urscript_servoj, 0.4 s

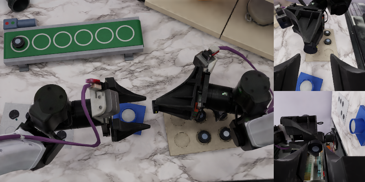R joints 18 113 31 78 -61 89, 272 -39 126, 19 98 -3, -5 -2 -100, 30. L joints -32 94 25 67 48 1, 246 2 137, 16 -99 -3, -99 -16 0, 55. Camera 23 18 853, 35 0 -94, 3 -100 1
servoj([0.3136, 1.9661, 0.5358, 1.3679, -1.0674, 1.5471]) # right
rq_move(166) # right
servoj([-0.5636, 1.6441, 0.4378, 1.1769, 0.8425, 0.0203]) # left
rq_move(91) # left

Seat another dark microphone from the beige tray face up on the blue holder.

servoj([0.3222, 1.9602, 0.5437, 1.3819, -1.0866, 1.5455]) # right
rq_move(202) # right
servoj([-0.5952, 1.7030, 0.4874, 1.2186, 0.7870, -0.0065]) # left
rq_move(90) # left
